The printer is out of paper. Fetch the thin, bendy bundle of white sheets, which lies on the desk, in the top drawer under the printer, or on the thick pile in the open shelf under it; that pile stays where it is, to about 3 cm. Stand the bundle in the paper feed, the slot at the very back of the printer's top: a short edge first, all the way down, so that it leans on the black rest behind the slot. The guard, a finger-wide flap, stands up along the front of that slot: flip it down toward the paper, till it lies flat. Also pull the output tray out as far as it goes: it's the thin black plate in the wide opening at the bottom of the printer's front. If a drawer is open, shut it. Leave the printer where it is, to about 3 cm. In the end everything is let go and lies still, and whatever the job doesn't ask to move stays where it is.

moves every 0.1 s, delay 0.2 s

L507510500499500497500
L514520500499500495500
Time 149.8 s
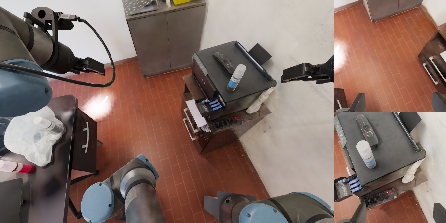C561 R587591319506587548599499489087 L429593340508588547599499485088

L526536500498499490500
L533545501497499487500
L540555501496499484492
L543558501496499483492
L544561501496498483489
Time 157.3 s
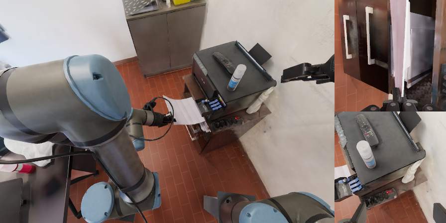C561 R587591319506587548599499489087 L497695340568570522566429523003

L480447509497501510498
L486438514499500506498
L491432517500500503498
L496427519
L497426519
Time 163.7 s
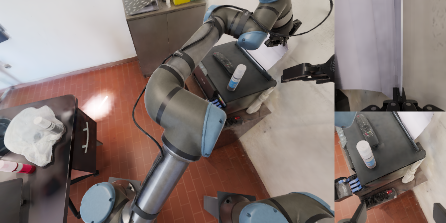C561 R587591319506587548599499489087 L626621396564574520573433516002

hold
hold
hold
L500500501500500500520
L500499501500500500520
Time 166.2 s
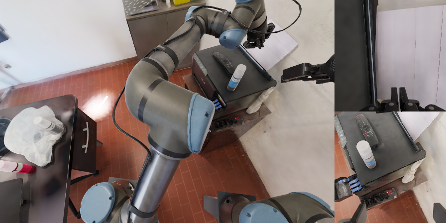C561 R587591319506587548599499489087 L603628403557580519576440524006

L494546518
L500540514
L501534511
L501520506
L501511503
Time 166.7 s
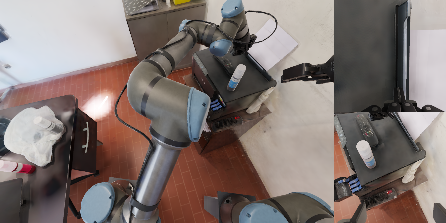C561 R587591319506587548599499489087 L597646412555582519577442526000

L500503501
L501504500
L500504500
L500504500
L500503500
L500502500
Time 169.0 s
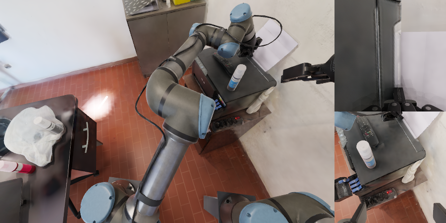C561 R587591319506587548599499489087 L610653417555582519577442527000

L500503499
L500503499
L500503499
L500503499
L500503499
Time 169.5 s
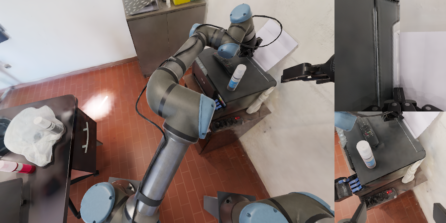C561 R587591319506587548599499489087 L610653417555581519577442526000

L500503499
L500503499
L500503499
L500503499
L500503499
L500503499
L499494499
L498486498
L491474496
L484464495
L469463492502500497500
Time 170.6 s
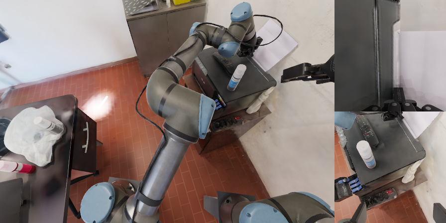C561 R587591319506587548599499489087 L609651417554582518578443527000

L460469490502500495500
L449472487503500491500
L445473486504500490500
L438475484505500488500
L436475484505500488500
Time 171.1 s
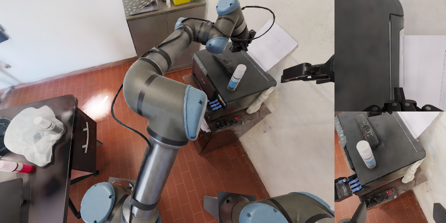C561 R587591319506587548599499489087 L593639412560577520573437526000

L435481483505500488500
L436486482505499489500
L437495479505497490514
L438501478504496490506
L439511476504495491512
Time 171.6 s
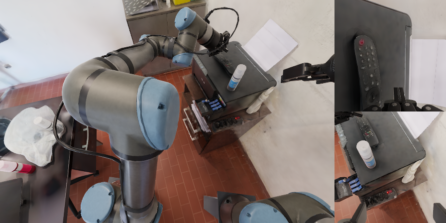C561 R587591319506587548599499489087 L564632404573564525560423521000

L439517476504494491500
L441523475505493491512
L442525475504493491507
L449531476504494492512
L455534479504494492506
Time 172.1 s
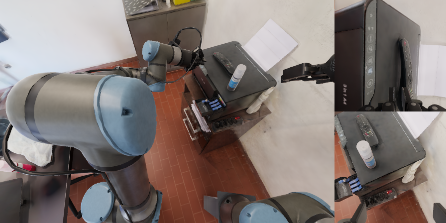C561 R587591319506587548599499489087 L536640393579550536546414521015

L467543483504495492507
L475549486504496492500
L490557491504498492500
L499561495504499493500
L510559499503500494500
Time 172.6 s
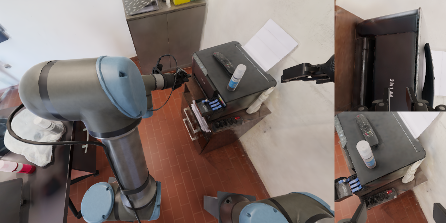C561 R587591319506587548599499489087 L519659385581537545533407518025

L514554501503500495500
L524540505502500496500
L530530508
L531516510
L526512509
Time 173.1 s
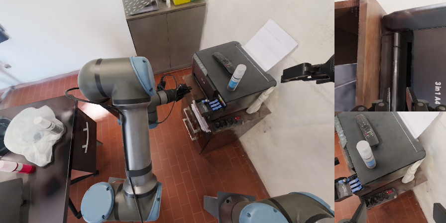C561 R587591319506587548599499489087 L525683385584528547525404514025

L514505505
L506502502
hold
hold
L507501504
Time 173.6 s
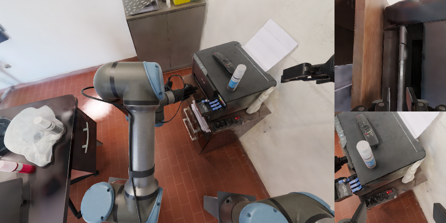C561 R587591319506587548599499489087 L533687388584528547524404514025

L514503508
L517504510
L515504508
L512502506
L511501504
L510501503
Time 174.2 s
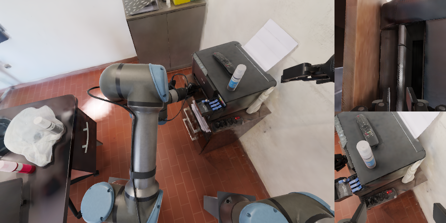C561 R587591319506587548599499489087 L538688391584528547524404513025

L510501503
L506501502
L503500501
L500501500500500500474
L500501500500500500474
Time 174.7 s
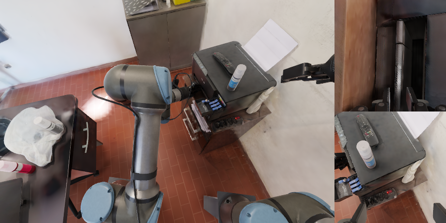C561 R587591319506587548599499489087 L542688392584528547524404513025

L500500500500500500475
L500500500500500500487
L500500500500500500488
L500500500500500500488
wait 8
L490500497
L480500494
L468500490
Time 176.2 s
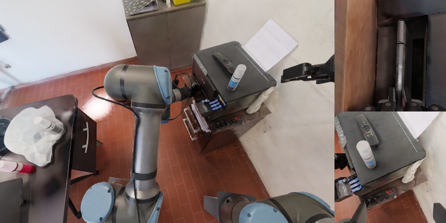C561 R587591319506587548599499489087 L542688392584528547524404513012

L464500488
L460500487
L460500487
L463500488
L466500489
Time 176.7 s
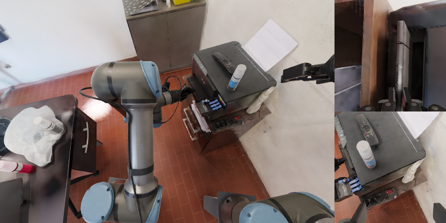C561 R587591319506587548599499489087 L527688387584528547524404513012

L476500492
L484500494
L490500497
L491500497
L495500498
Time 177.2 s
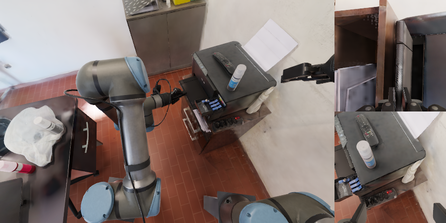C561 R587591319506587548599499489087 L515688383584528547524404513012

L498500499
hold
hold
L500500500500500500520
L500500500500500500520
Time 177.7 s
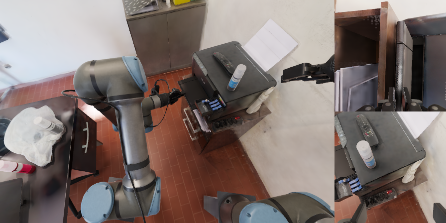C561 R587591319506587548599499489087 L514688383584528547524404513012

L500500500500500500520
L500500500499500500512
hold
hold
hold
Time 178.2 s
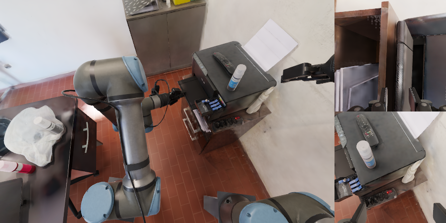C561 R587591319506587548599499489087 L514688383584528547524404514032

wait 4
L491498497
L483497494
L473492491
L471488490
L469479490
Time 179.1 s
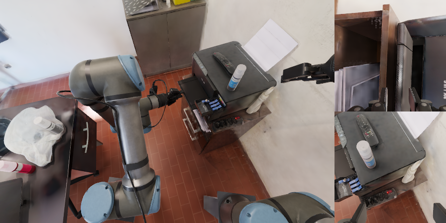C561 R587591319506587548599499489087 L510687381584528547524404514032

L471475491
L477477493
L483482494
L492491497
L496496499
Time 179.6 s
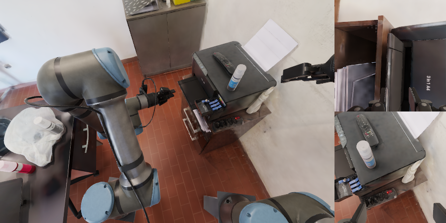C561 R587591319506587548599499489087 L497678377584528547524404514032

hold
hold
hold
hold
hold
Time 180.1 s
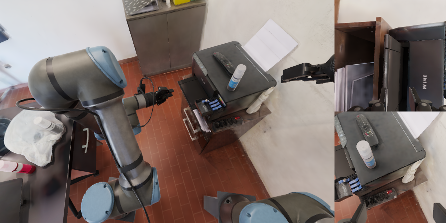C561 R587591319506587548599499489087 L496677377584528547524404514032

hold
hold
hold
hold
hold
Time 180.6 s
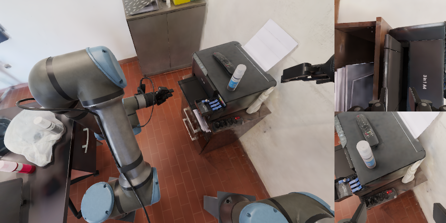C561 R587591319506587548599499489087 L496677377584528547524404514032

hold
hold
hold
hold
hold
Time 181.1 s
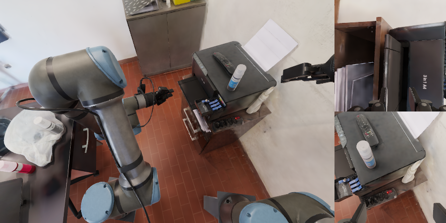C561 R587591319506587548599499489087 L496677377584528547524404514032

done
